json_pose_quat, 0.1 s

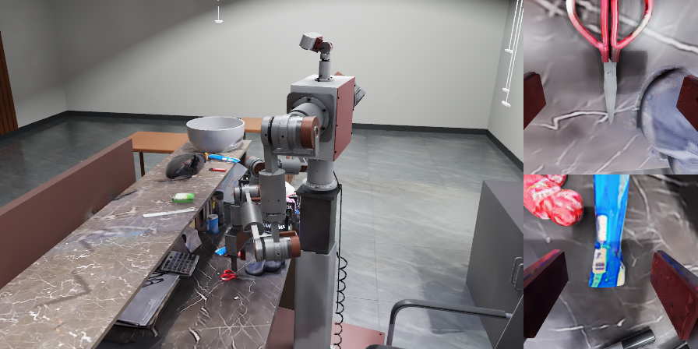R 370 -68 83, 19 22 -96, 90 -42 9, 55. L 270 188 73, -1 1 -100, 5 -100 -1, 84. Camera -429 1654 1043, 36 -87 -34, -93 -38 0
{"right": {"position": [0.370, -0.068, 0.083], "rotation": [0.039, -0.831, -0.537, -0.142], "gripper": 0.055}, "left": {"position": [0.270, 0.188, 0.073], "rotation": [0.003, -1.000, -0.023, 0.005], "gripper": 0.084}}

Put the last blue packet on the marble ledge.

{"right": {"position": [0.371, -0.067, 0.078], "rotation": [0.040, -0.831, -0.536, -0.144], "gripper": 0.056}, "left": {"position": [0.271, 0.187, 0.074], "rotation": [0.002, -1.000, -0.022, 0.004]}}
